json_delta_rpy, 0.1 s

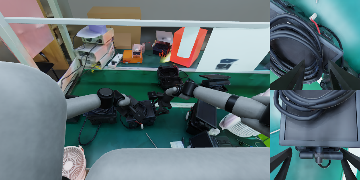R 479 -71 123, -9 48 -87, 99 14 -2, 81. L 438 75 149, 15 -18 -97, -65 72 -24, 39. Base. Camera 64 59 713, 70 -1 -72, -1 -100 1

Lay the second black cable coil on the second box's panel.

{"right": {"grip": 0.97}, "left": {"position": {"x": -0.8, "y": 0.1, "z": 9.4}, "rotation": {"roll": -0.1, "pitch": -0.2, "yaw": -0.2}, "grip": 0.44}}
